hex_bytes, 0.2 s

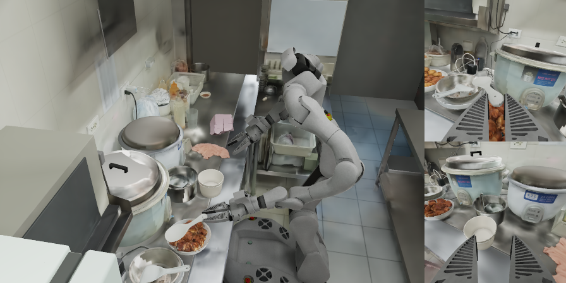R 109 1180 1660, -78 58 -23, -29 -1 96, 74. L -28 1198 1170, -96 28 -6, -11 -16 98, 32. Camera 1402, 0 56 83, 100 0 0

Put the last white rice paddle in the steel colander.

8008008008008008006187FF73887180F8167E6C6F
